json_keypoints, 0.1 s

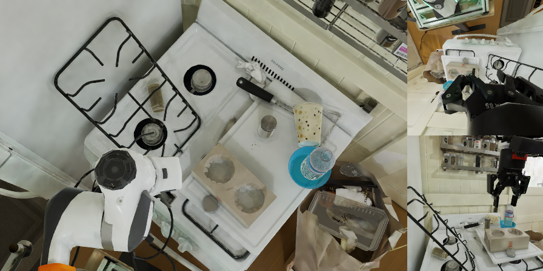R 311 174 340, 11 -5 -99, 20 98 -3, 65. Camera 210 -6 1512, 21 11 -97, 47 -89 0
{"arm": {"points": [298.3, 180.2, 458.8, 302.7, 132.6, 340.8, 320.0, 216.0, 338.5]}}

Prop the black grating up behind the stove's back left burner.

{"arm": {"points": [332.0, 202.2, 456.6, 345.3, 175.0, 337.5, 347.7, 227.7, 337.5]}}
